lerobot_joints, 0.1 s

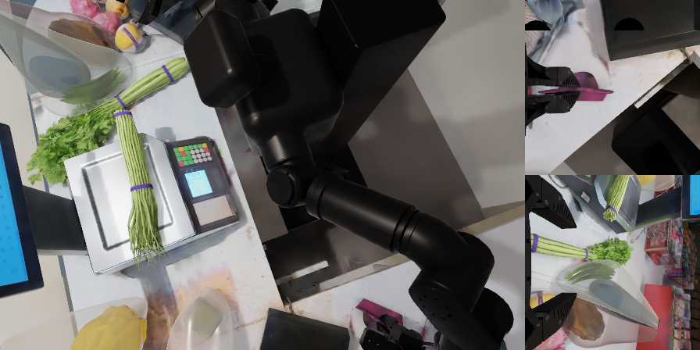R joints 25 -21 -75 -153 0 74 97, 266 -444 261, 74 34 -58, 40 -92 -3, 108. L joints 134 40 62 -89 27 -27 -43, -140 645 84, -8 -9 -99, -68 -72 12, 9. Camera 118 331 1054, -8 -22 -97, -94 34 0
{"right_j1.pos": 25.3, "right_j2.pos": -20.9, "right_j3.pos": -75.4, "right_j4.pos": -152.9, "right_j5.pos": -0.4, "right_j6.pos": 74.4, "right_j7.pos": 96.6, "right_grip.pos": 100, "left_j1.pos": 134.1, "left_j2.pos": 39.9, "left_j3.pos": 61.6, "left_j4.pos": -89.3, "left_j5.pos": 27.2, "left_j6.pos": -27.0, "left_j7.pos": -42.7, "left_grip.pos": 9}

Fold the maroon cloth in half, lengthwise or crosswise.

{"right_j1.pos": 25.3, "right_j2.pos": -20.9, "right_j3.pos": -75.4, "right_j4.pos": -152.9, "right_j5.pos": -0.4, "right_j6.pos": 74.4, "right_j7.pos": 96.6, "right_grip.pos": 100, "left_j1.pos": 133.8, "left_j2.pos": 42.0, "left_j3.pos": 62.1, "left_j4.pos": -87.6, "left_j5.pos": 27.8, "left_j6.pos": -26.2, "left_j7.pos": -43.8, "left_grip.pos": 0}
